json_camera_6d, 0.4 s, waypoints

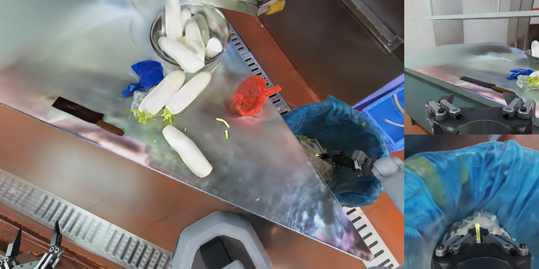R 581 106 1045, -37 -10 92, 50 -86 11, 7. L -410 232 528, -20 -81 54, 98 -21 5, 90. Camera 770, 0 -30 -95
{"right": {"position": [0.581, 0.106, 1.045], "rotation": [-0.785, -0.500, -0.366, 0.498, -0.860, 0.109], "gripper": 0.007}, "left": {"position": [-0.410, 0.232, 0.528], "rotation": [-0.071, -0.541, -0.838, 0.976, -0.209, 0.052], "gripper": 0.090}}

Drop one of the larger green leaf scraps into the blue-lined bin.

{"right": {"position": [0.594, 0.110, 1.069], "rotation": [-0.782, -0.509, -0.359, 0.512, -0.854, 0.095], "gripper": 0.000}, "left": {"position": [-0.410, 0.232, 0.528], "rotation": [-0.071, -0.541, -0.838, 0.976, -0.209, 0.052], "gripper": 0.090}}
